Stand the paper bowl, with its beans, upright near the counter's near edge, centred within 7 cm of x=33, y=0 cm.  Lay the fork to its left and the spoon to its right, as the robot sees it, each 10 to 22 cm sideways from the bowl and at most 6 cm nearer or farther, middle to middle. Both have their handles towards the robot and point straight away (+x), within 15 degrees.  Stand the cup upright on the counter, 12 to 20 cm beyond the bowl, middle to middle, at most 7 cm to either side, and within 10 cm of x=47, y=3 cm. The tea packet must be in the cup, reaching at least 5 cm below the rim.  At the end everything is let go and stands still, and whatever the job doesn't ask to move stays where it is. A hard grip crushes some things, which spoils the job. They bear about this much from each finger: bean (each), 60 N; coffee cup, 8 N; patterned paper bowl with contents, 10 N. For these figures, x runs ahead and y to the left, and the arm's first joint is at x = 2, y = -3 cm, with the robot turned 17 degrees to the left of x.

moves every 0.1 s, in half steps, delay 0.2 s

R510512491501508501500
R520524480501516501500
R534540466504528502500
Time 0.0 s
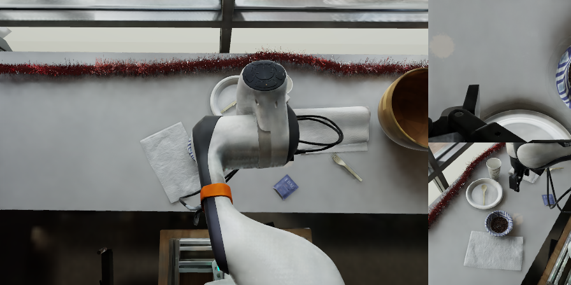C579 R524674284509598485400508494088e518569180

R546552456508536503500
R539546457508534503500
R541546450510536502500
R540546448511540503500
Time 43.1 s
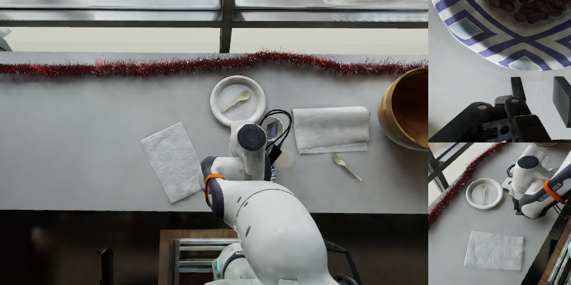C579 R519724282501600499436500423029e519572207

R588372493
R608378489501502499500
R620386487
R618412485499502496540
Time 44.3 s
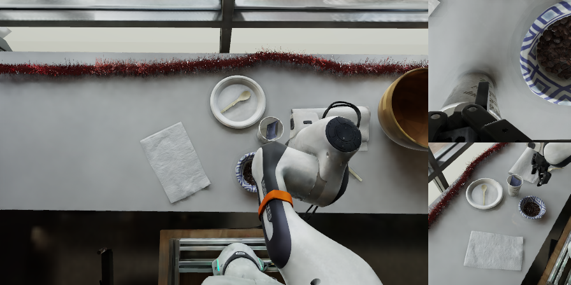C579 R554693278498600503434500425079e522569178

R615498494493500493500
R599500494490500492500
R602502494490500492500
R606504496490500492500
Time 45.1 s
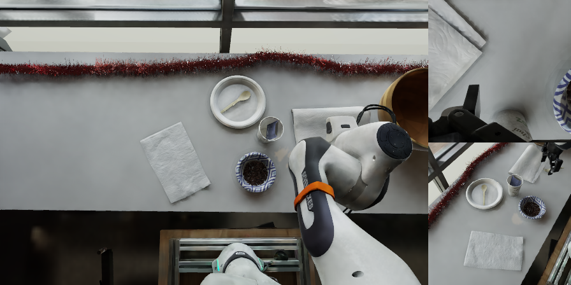C579 R576691276498600503433501425088e525569183

R618512494492500494500
R599510497493502495500
R601518498493502495500
R599526500495502497500
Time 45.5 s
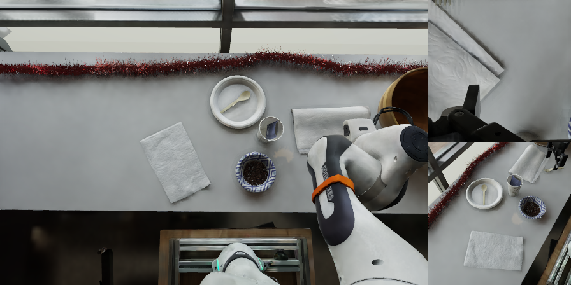C579 R588692274499600502434501425088e528569187

R609532499495502497500
R615546499495502497500
R616558501493502495500
R613568500495502494500
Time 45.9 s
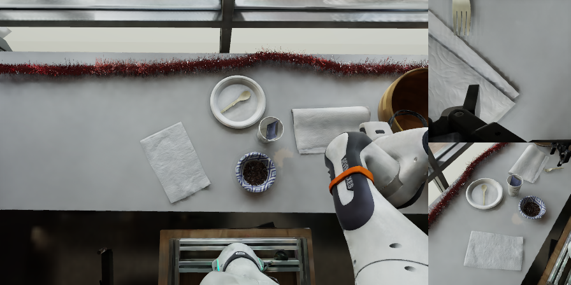C579 R599694272499600502433501426088e531570194

R588556505495502494500
R582556504495502494500
R578552506496500496500
R576550504
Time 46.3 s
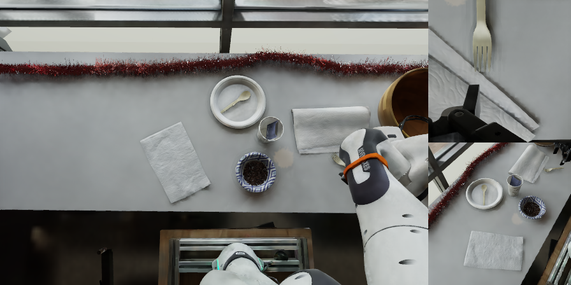C579 R610702271499600501433500426088e535573204

R575548503
R566544502496502496500
R558540505496502496500
R551536506
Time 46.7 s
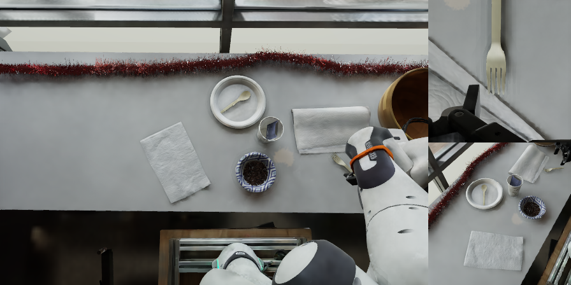C579 R617707270499600501433500426088e538575211

R545532505
R542530505
R541528506
R541528506
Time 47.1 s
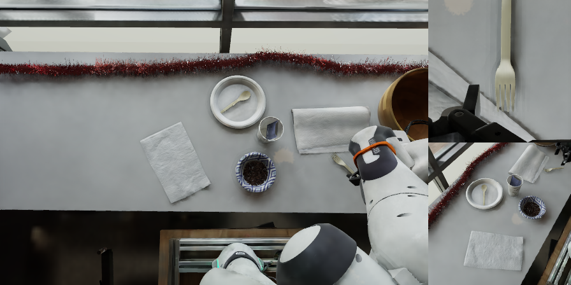C579 R621710270500600500432500427088e540578215

R538526506
R532524506
R528520507
R525518507
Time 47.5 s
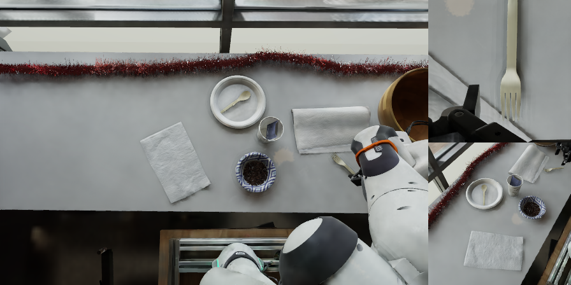C579 R623712270500600500432500427088e541579217

R525516507
R524516506
R521514505
R514512504
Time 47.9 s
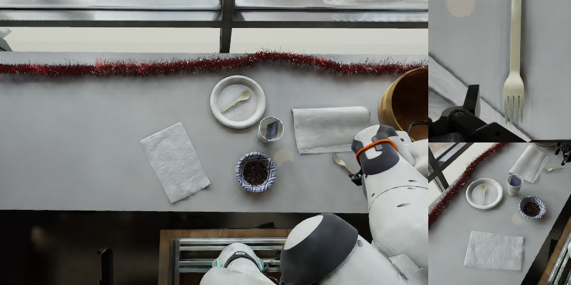C579 R624713270500600500432500427088e542580218

R508506503
hold
hold
R497496500
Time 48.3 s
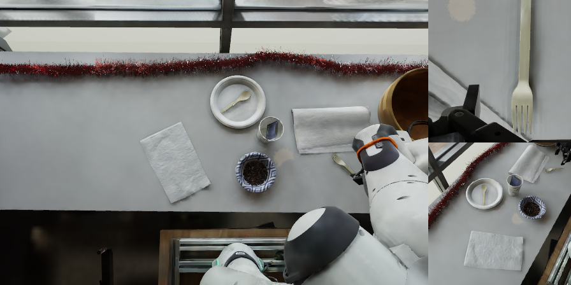C579 R627715271501600499432500427088e544581220

R496496498
R496496498
R496496498
R496496498
R496496498
R496496498
R496496498
R493510501500500500460
R490524504500502500460
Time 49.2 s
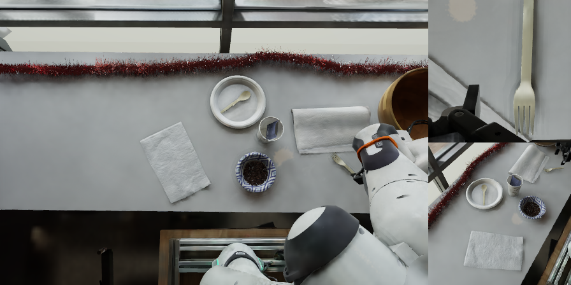C579 R627715271501600499432500427088e544581221

R487548506500502500460
R488564505500502500461
R491566502499502499470
R499564499497500500479
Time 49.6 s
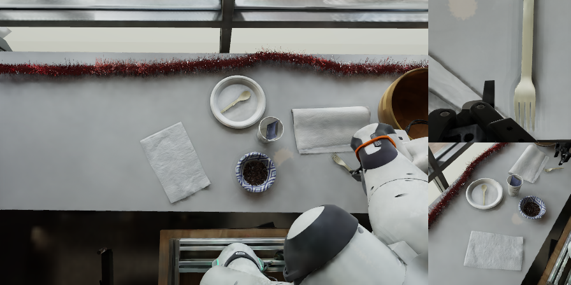C579 R625717272501600500431501427062e544582221

R503556497497500500488
R504548499
R507542499
R507536502
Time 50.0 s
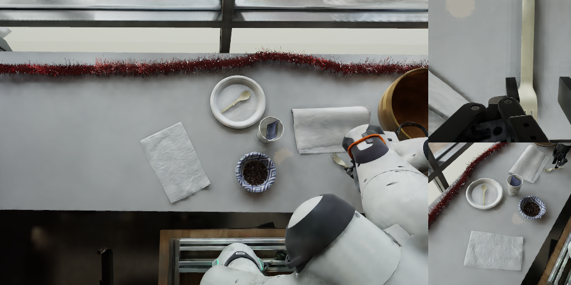C579 R624724272500600500431500428036e546584225

R507534502
R508532503
R510532502
R510532502
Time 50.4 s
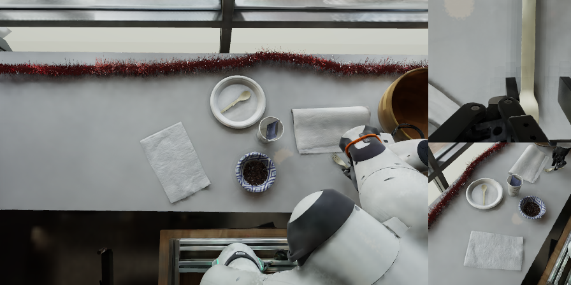C579 R623728272500600500431500428036e547586227

R510526502
R510520502
R511516503
R510514505
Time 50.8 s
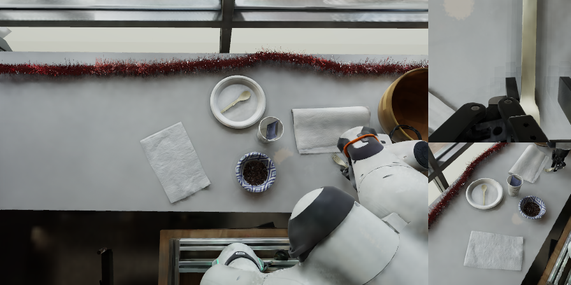C579 R623730272500600500431500428036e548587228

R510514505
R510514505
R508514503
R507510502
R504506502
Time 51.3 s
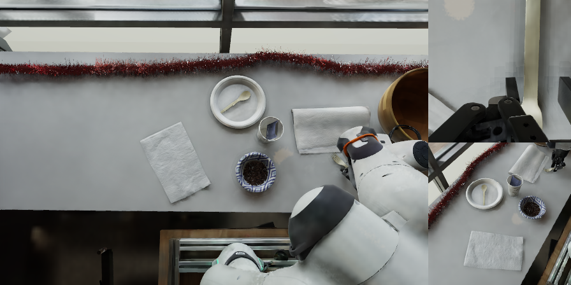C579 R624731272500600500431500428036e548588228

hold
hold
hold
hold
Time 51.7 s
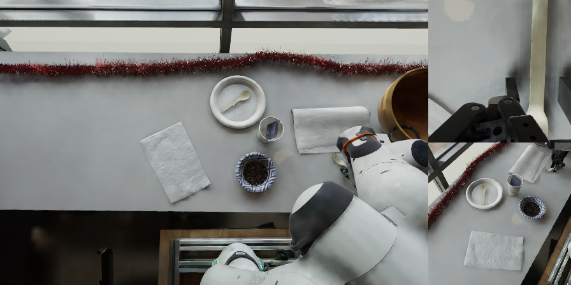C579 R625732272500600499431500427036e549589229

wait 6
R499498499500500500464
R499498499500500500464
R499498499500500500467
R499498499500500500476
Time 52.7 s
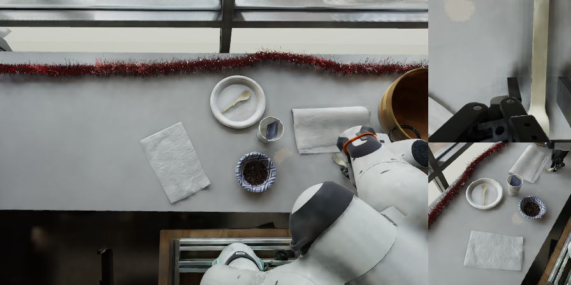C579 R625732272501600499431500427029e549589230

R499498499500500500485
R499498499500500500491
R499498499500500500491
R499498499500500500491
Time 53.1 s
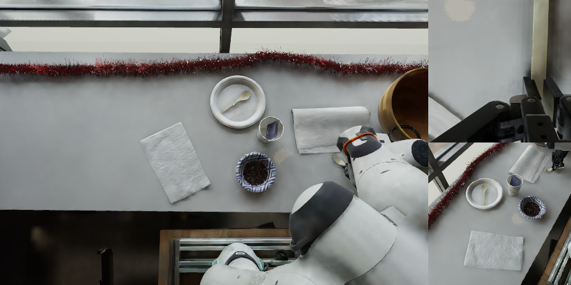C579 R625732273501600499431500427010e549589229

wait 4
R497482497
R497464497
R482436492500504500491
R467416487499508501491
R428410476496516501491
R397410472496524501491
R378426469496526501491
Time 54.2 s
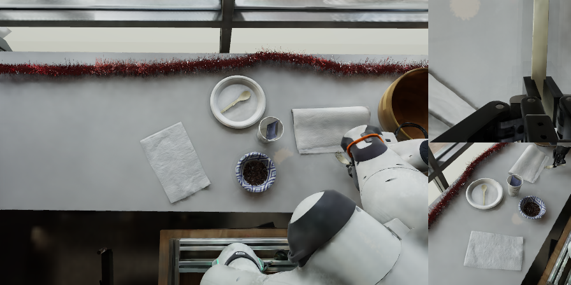C579 R625724273501600501430502429010e546585225

R376442469497528503491
R381452467497528503491
R417466470497520503491
R421472474497522500491
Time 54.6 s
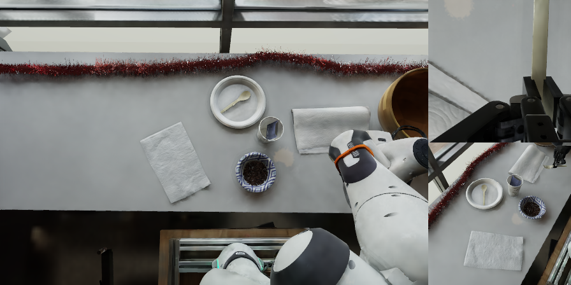C579 R610714271501600501422501437010e538576213

R419476476497524500491
R408476478497526500491
R427480485497520500491
R423482489499522499491
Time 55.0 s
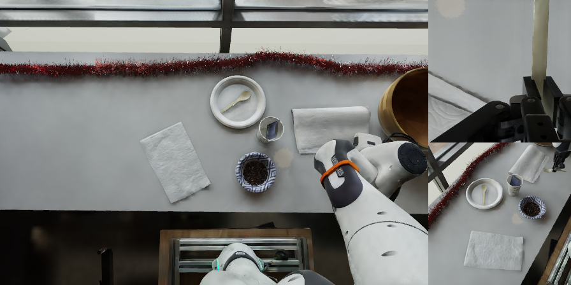C579 R598711268500600500416500445010e533572202

R418484490499524499491
R407486489497526497491
R425488492497520497491
R424486493499522499491
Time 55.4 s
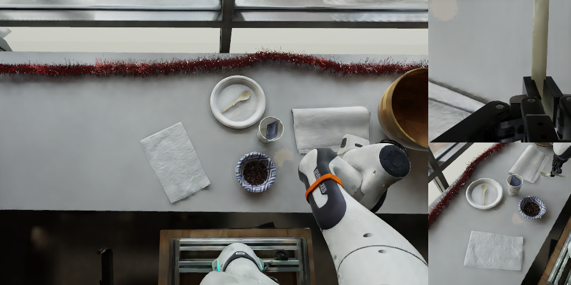C579 R587709266500600500411500454010e530570194

R421486493499524499491
R410486492499528499491
R430488493497522497491
R427490496497522497491
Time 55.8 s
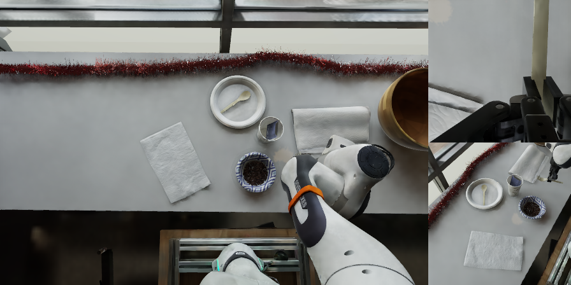C579 R575708266499600500407499463010e527569188

R424492499497524497491
R411494502497526497491
R430496503497520497491
R427498506497522497491
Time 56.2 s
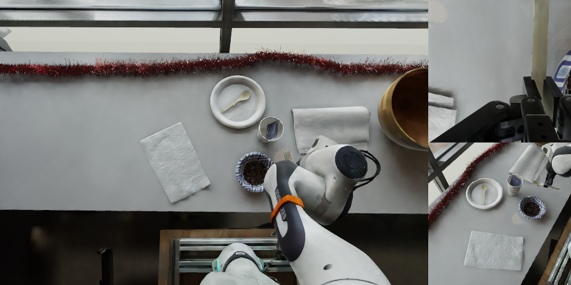C579 R563707266499600500404499473010e523569182

R424500511499526499491
R413502516499528499491
R428500516500522500491
R425502519500524500491
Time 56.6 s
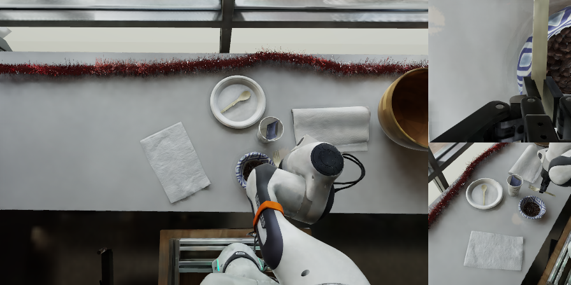C579 R552708266500600499402500482010e521569180

R420502521500526500491
R408504526500530500491
R425504521503524500491
R424510523503524500491
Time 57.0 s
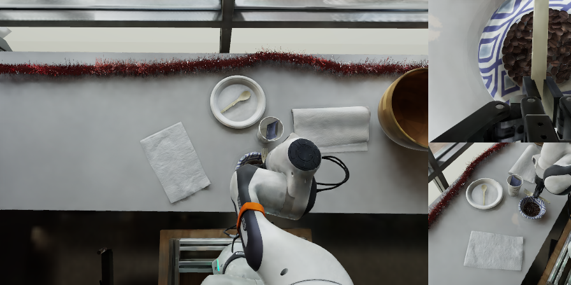C579 R541708268500600498400500492010e520569180

R421514525501526501491
R409518530500528500491
R428518527500522500491
R426524531499524501491
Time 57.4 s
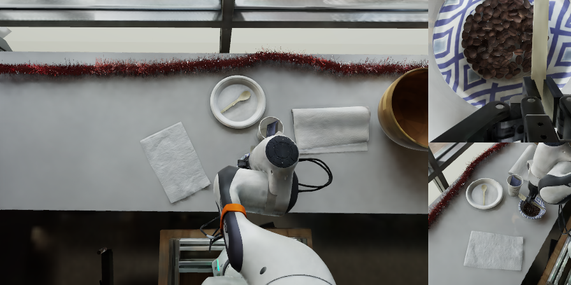C579 R530709271501600499400501502010e518569181

R423530537499526501491
R411534545499528501491
R427530541497522503491
R425540543497522503491
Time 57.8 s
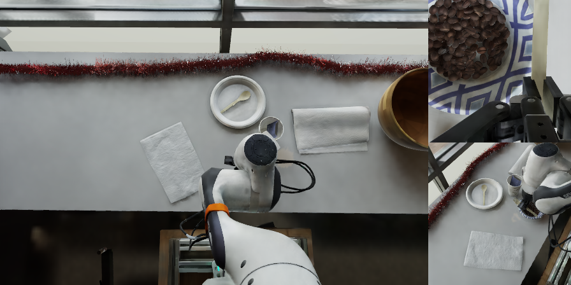C579 R520711273501600500401501512010e517569184

R428550543497522503491
R431552540497522503491
R443562535496516501491
R457566530496512501491
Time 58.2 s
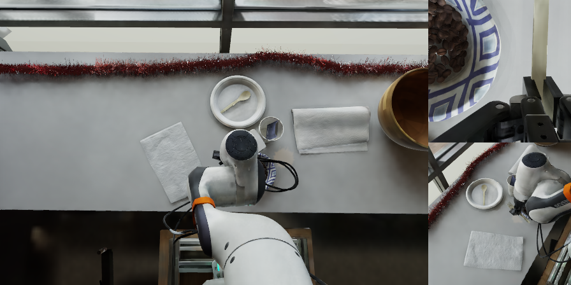C579 R511715277501600501402501521010e516569192

R470564527496510501491
R478560523497508500491
R480548520497506500491
R485542519
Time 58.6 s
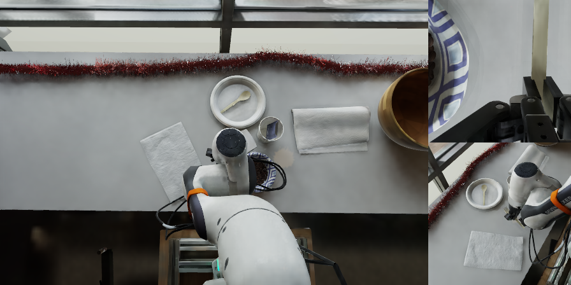C579 R506722279500600500403500526010e515570202

R486536518
R488532516
R491532516
R492532515
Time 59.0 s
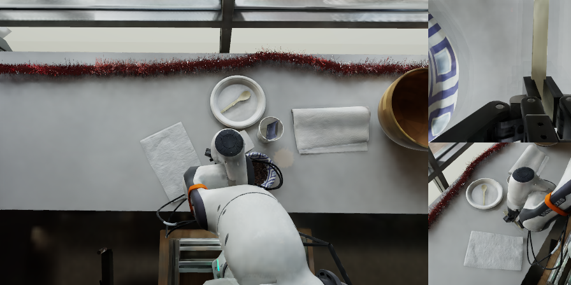C579 R505727279499600500404500527010e516572208

R492532515
R495526515
R495522515
R496516517
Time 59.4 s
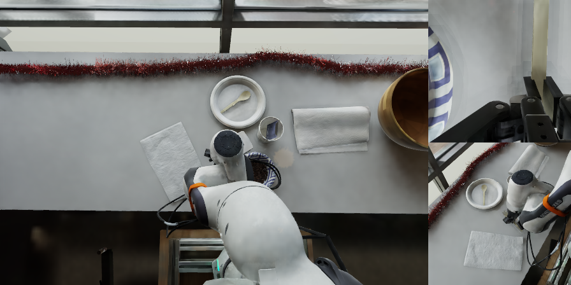C579 R504729279499600500404499527010e516573211

R495514515
R495514515
R496514514
R495512512
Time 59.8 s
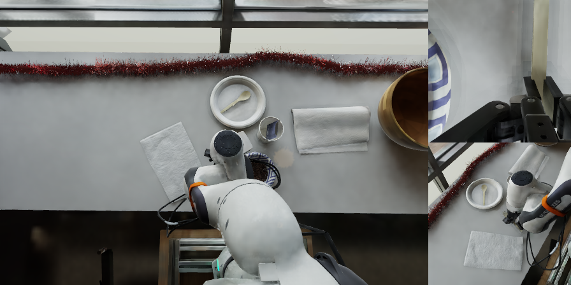C579 R504730279499600500404499527010e516573213

R495510510
R494506505
R496502501
hold
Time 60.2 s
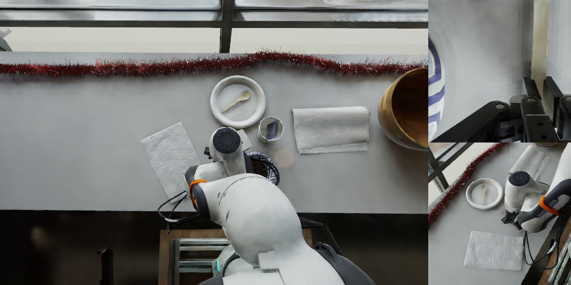C579 R504732281500600499404500528010e516574215

R501496499
R503496497
R503496497
R501496499
R501496499
R501496499
R501496499
R501496499
R501496499500500500521
R501496499500500500521
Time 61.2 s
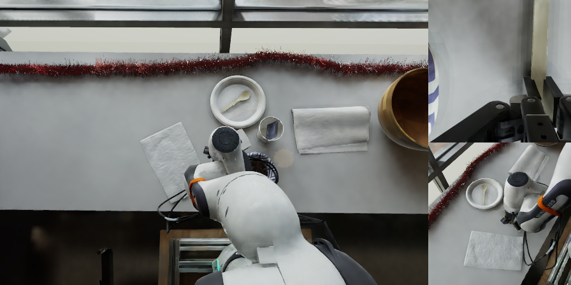C579 R503732281500600499404500528010e516575216

R502496496500500500520
R502498496500500500511
R502498496
R500500494
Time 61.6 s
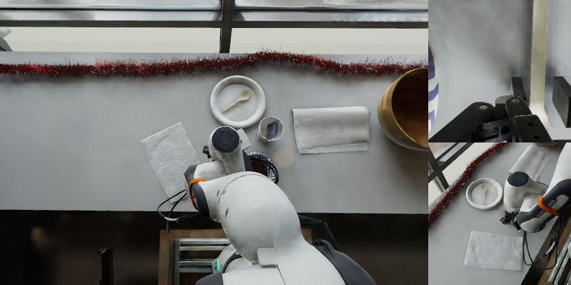C579 R503732282500600499404500528029e516575216

R502500493
R500500494
hold
hold
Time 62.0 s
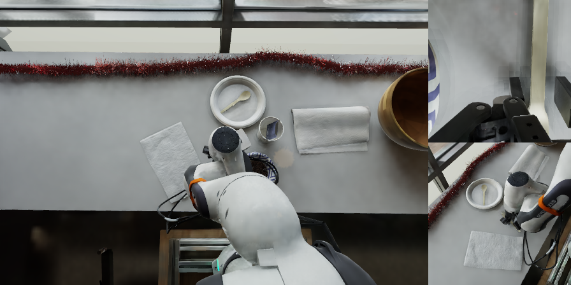C579 R503732281500600499404500528031e516574216

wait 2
R500484500
R500468500
R504444510500504500500
R503424519499506501500
R509424543499514501500
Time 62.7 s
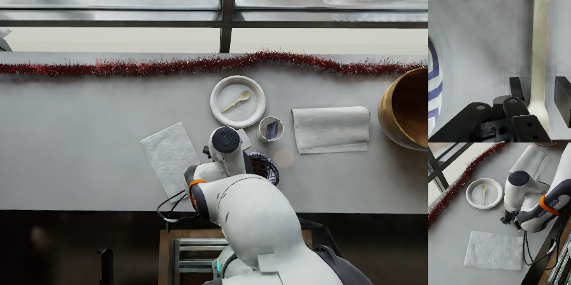C579 R504730282500600499404500529031e516574213

R512430564499520501500
R512448567499520501500
R514468579496526501540
R515480586496532501540
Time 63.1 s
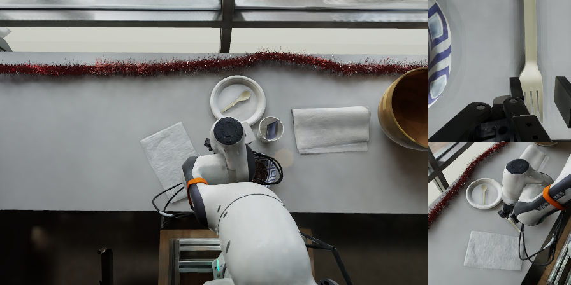C579 R505719287501600501406500534031e516571206

R516488593494534503540
R517500603494536503540
R518508607494536503538
R518516607493534501529
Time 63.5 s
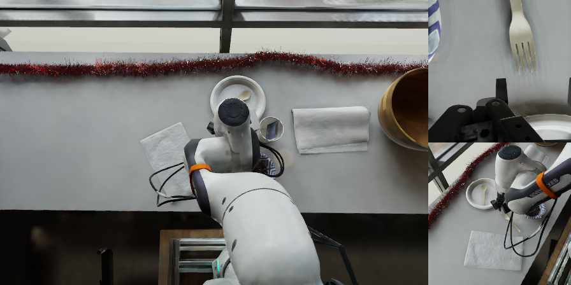C579 R508713297500600502412500547055e517572207

R520522609493534501520
R522526612494536500511
R522528609494534500500
R523528603493532498500
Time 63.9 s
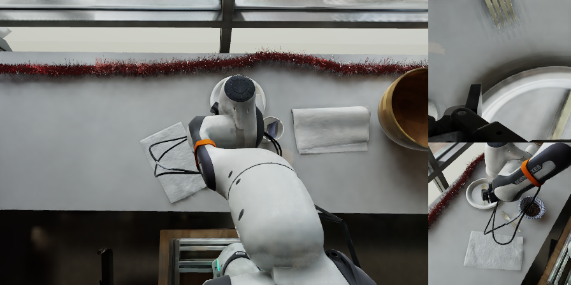C579 R510711310499600502421498561087e518574215

R520526595493528498500
R517526584493526498500
R513524572493522498500
R511524560495518497500
